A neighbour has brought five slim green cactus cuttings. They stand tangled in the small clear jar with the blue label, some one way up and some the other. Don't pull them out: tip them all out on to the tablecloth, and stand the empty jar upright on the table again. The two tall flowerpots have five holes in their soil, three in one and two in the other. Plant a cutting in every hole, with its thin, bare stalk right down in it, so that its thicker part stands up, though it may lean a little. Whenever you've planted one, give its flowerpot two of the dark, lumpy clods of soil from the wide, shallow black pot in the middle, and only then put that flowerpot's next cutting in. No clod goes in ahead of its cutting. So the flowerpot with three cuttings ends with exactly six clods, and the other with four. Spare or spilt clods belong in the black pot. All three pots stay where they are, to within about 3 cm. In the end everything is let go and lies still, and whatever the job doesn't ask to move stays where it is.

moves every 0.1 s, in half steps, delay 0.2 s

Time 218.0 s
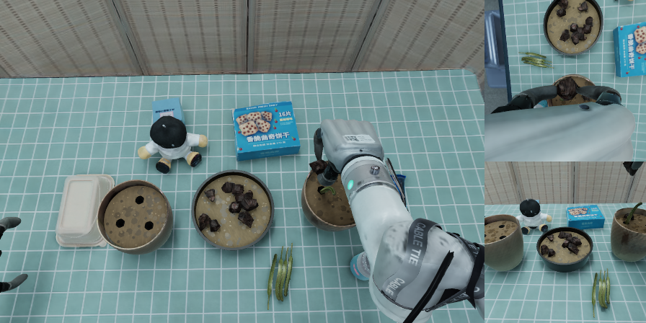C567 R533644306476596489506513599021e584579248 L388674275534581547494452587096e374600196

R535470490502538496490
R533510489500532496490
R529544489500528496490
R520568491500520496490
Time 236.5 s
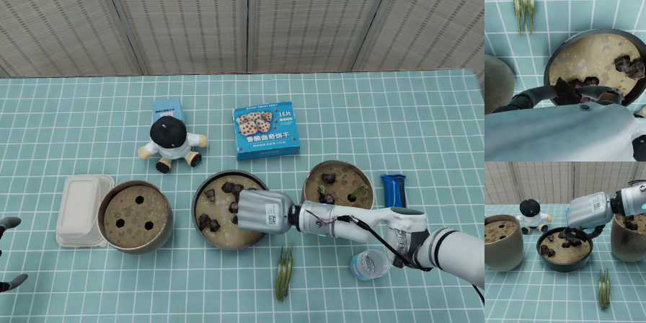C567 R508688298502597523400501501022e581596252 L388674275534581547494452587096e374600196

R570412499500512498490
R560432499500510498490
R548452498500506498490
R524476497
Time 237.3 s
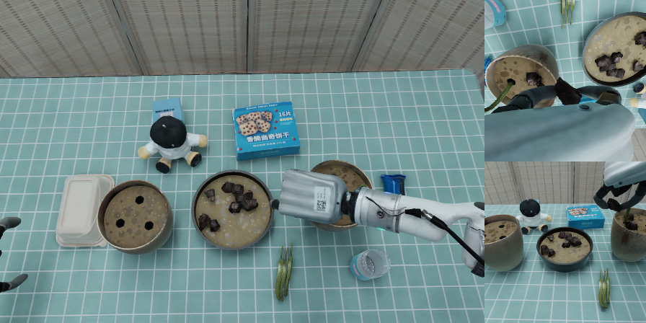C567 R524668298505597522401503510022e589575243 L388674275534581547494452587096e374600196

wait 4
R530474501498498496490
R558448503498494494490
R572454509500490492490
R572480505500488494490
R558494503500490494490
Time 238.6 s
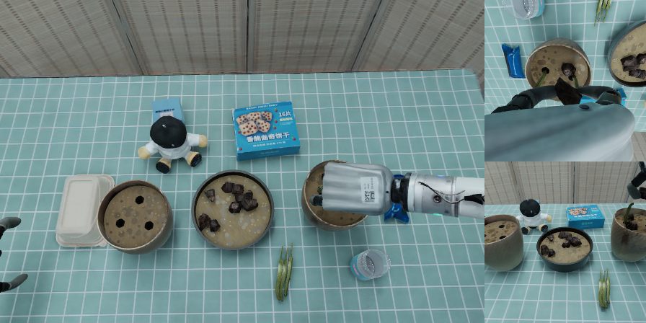C567 R543663299509597521400509502022e589573241 L388674275534581547494452587096e374600196

R520562501
R516558497498498498490
R508546496
R502540500
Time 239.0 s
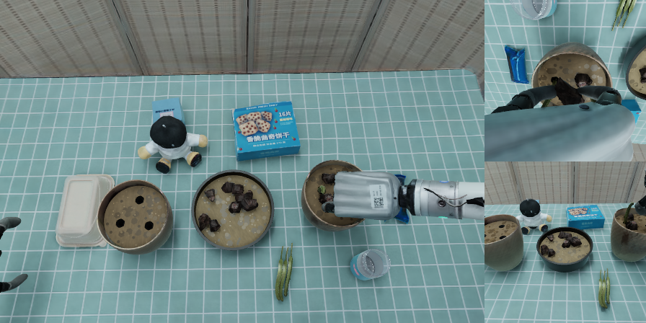C567 R550675299511597520401512498022e591583245 L388674275534581547494452587096e374600196

R500534498
R500522500
R500510500500500500518
R498504500500500500518
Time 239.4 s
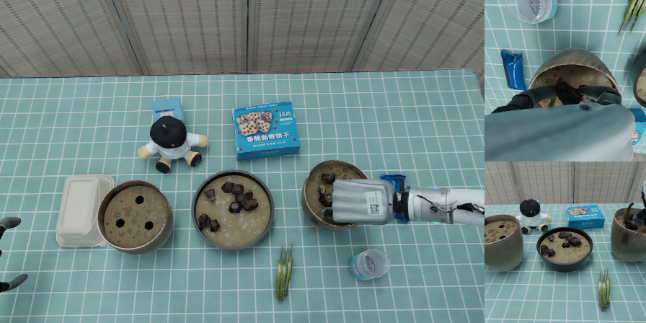C567 R551682299511597520401512498022e591589246 L388674275534581547494452587096e374600196

R498500500500500500515
R498500502500500500505
hold
hold
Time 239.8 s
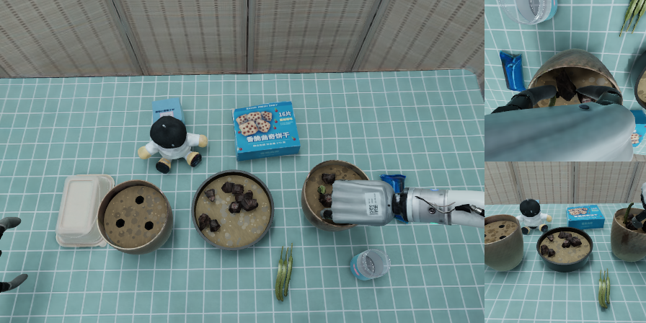C567 R551682299511597520401512498028e591589246 L388674275534581547494452587096e374600196

hold
R498484500
R500468500
R502446502
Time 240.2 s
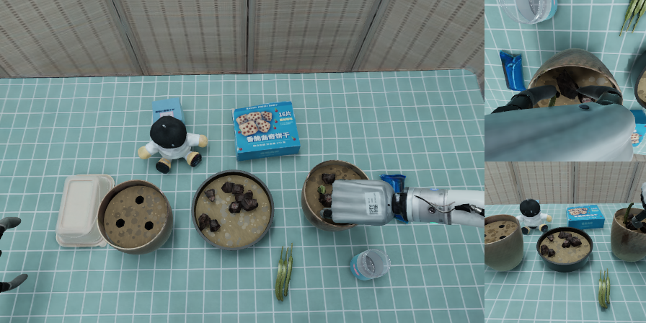C567 R551682299511597520401512498028e591589246 L388674275534581547494452587096e374600196

R500434500
R500456500
R500486500
hold
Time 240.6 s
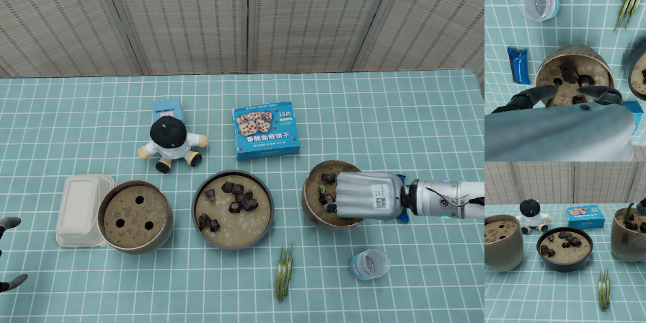C567 R551671299511597520401512498028e590581244 L388674275534581547494452587096e374600196

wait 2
R480466497496510506500
R460430496492522510500
R434428501489536516500
R418450500485544517500
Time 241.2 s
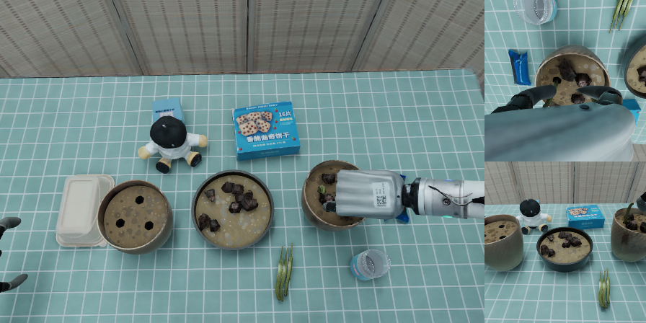C567 R547665298509598515400508505028e590576242 L388674275534581547494452587096e374600196

R410484494481548519506
R410502496483550519506
R412524492479550519505
R420528494479546519500
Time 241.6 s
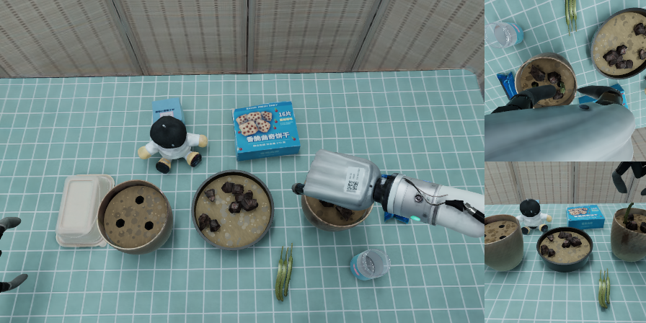C567 R529659299499600505407498536031e590568238 L388674275534581547494452587096e374600196

R445526486481532515500
R437534483479538519500
R416548488479548521500
R402564490475556525500e390556595
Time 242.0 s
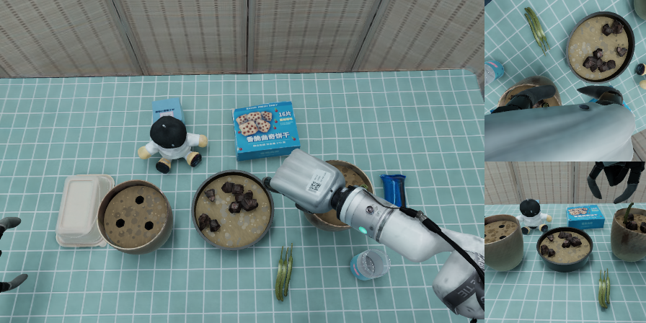C567 R516664298490599497419493559031e588576243 L388674275534581547494452587096e374600196

R402580488473560523500e372582592
R407588486475556519500
R408582488481550519500
R414580494483546517500
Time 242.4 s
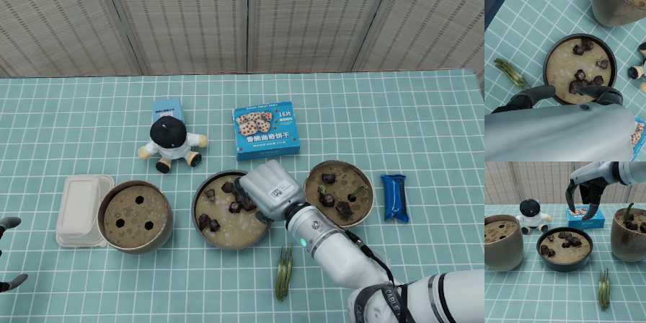C567 R497677296471595489448494585031e569590256 L388674275534581547494452587096e374600196

R418584492483544517500
R440572493489532514500
R462560492492518508500
R486530501496510502500
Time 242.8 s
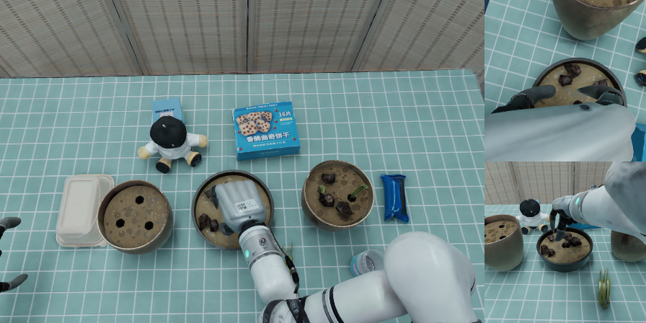C567 R481693295457590490475499597031e550609259 L388674275534581547494452587096e374600196

R496510500
R500500502
hold
hold
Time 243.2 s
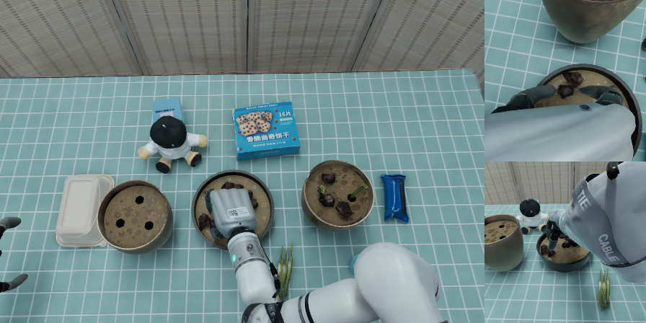C567 R479697295456589490479501598031e545615258 L388674275534581547494452587096e374600196

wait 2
R500522500
R500544502
R502548498
R502536498
R500524498
